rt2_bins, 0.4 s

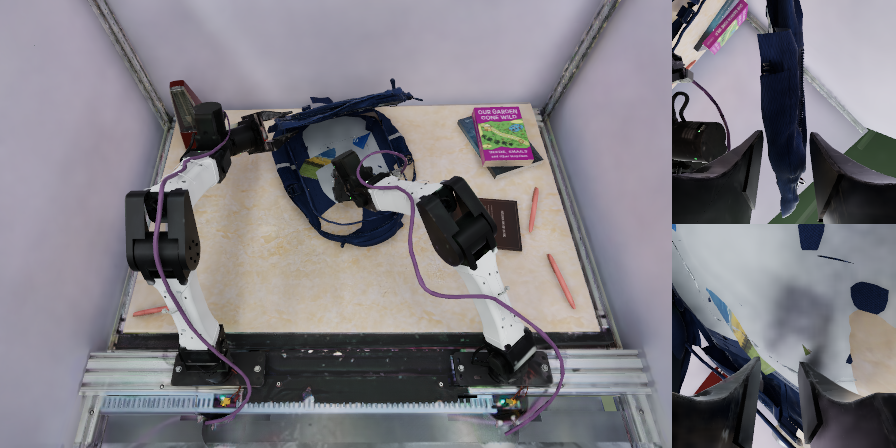R 491 47 26, 68 13 -72, -73 -4 -69, 31. L 510 155 235, 60 -75 -27, 65 26 72, 40. Camera -151 17 956, 48 3 -88, 0 -100 -3

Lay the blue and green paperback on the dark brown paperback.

0 136 128 131 126 130 126 163 127 129 128 128 127 126 213
